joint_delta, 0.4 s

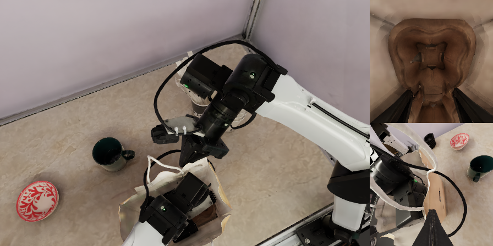R joints 33 119 128 -86 -46 -40, 286 -64 261, -27 69 -68, 92 -2 -39, 2. L joints -63 127 105 -59 -1 27, 215 -14 52, 8 -14 -99, -100 0 -8, 72. Camera 153 -1 762, 39 -18 -90, -42 -91 0

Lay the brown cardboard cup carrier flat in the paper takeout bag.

R501499506499504505498 L499504496497498499515
